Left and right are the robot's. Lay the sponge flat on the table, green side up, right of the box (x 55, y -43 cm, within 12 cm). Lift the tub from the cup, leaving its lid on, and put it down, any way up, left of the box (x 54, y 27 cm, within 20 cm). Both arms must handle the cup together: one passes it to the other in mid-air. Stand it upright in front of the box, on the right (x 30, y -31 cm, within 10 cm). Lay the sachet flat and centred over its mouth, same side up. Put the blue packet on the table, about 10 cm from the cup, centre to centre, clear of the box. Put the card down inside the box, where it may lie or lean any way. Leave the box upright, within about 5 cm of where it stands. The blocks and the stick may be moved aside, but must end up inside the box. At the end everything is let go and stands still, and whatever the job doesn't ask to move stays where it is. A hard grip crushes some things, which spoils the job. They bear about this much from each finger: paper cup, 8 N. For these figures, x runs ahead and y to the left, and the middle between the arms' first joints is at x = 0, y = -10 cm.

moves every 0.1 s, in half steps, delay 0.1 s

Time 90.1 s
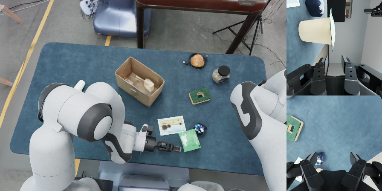C566 R612714322500600500570500428070e556604227 L543750288598505481505400500030e453630296

L454496528500500504520
L457498540498494518517
L473498536494488529508
L501496534495488537500
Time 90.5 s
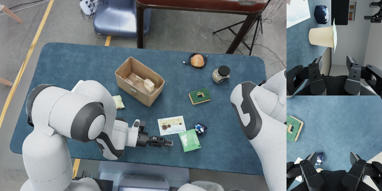C566 R612714322500600500570500428070e556604227 L534750295598513484513401502050e449625292

L507498540495488537500
L504502550495488537500
L506504552495488535500
L508504551495488535500
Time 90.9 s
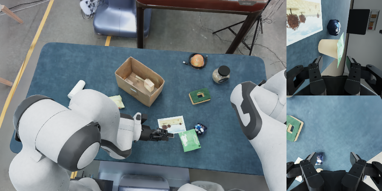C566 R612714322500600500570500428070e556604227 L535749304592537492538408508050e450616278

L510502549495486537500
L508502547495486537500
L512504543495488537500
L516510543493488537500
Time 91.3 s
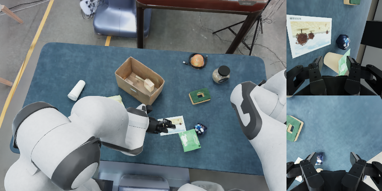C566 R612714322500600500570500428070e556604227 L536749314580559499559421516050e452613271

L520512546493488537500
L527518538495490531500
L528520528496492522500
L524520518498494518500
